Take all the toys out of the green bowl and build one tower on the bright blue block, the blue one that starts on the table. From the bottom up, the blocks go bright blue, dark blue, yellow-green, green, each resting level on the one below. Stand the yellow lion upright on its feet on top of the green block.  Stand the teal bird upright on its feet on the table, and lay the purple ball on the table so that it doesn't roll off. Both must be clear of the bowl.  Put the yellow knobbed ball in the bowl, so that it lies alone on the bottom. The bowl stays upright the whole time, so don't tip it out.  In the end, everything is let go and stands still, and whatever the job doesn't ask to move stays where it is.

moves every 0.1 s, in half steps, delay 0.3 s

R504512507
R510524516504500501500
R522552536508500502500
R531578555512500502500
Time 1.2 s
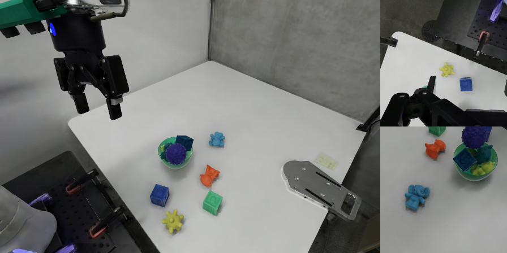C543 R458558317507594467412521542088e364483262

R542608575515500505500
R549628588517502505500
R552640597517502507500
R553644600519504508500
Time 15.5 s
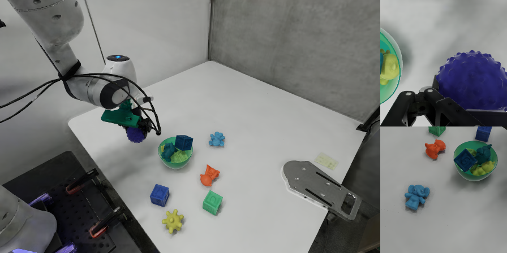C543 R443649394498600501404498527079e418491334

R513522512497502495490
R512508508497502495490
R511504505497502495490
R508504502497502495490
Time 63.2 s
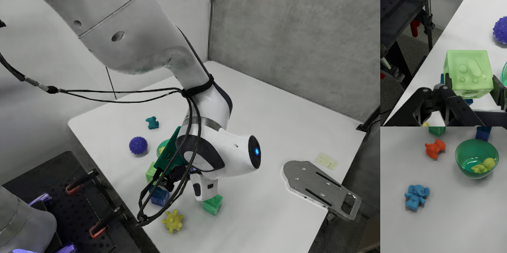C543 R476634338434568532539495592051e444495312

R501524498
R500516500
R502512499
R504510499
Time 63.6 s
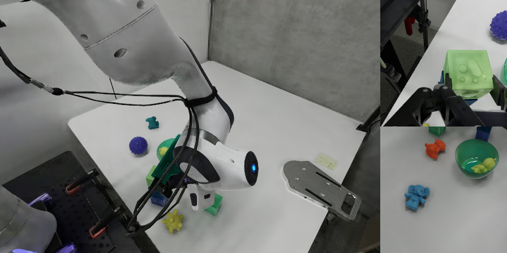C543 R475638337436567536543493590051e447496311

R504508499
R504508499499502496537
R500506500499502496537
R498504499499502498537
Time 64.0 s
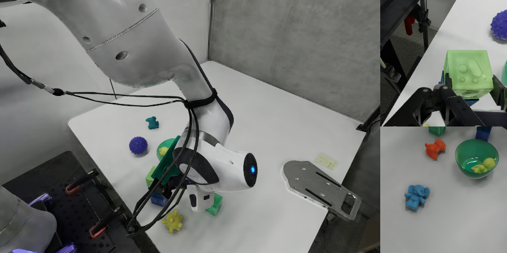C543 R475638337436568536543492590051e447497312

R496502499499502498529
R499494496500500500520
R502486494500500500512
R516478490499500498500
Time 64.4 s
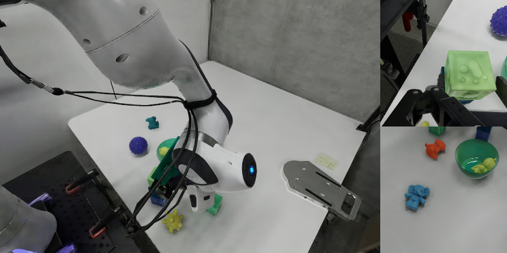C543 R476640338437569537544492590072e447497311

R527470485497500495500
R556476479489502488500
R582484472483506480500
R612508469471510470500
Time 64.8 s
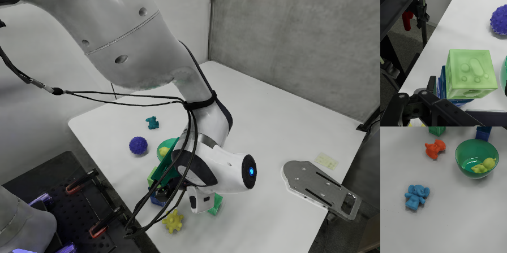C543 R477640337438569537544491589088e447497310

R630526471463512464500
R642544474458512458500
R647556478455514455500
R641570482455512457500
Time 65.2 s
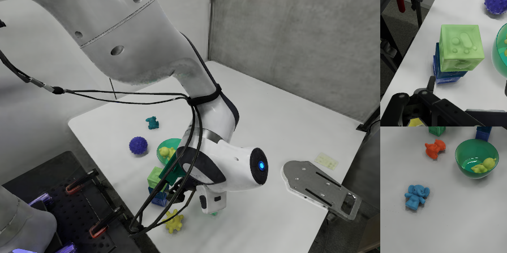C543 R489639334449578536548491587088e446495310

R635578482456512459500
R609580485463508470494
R588578487470506476494
R559566491477502487494
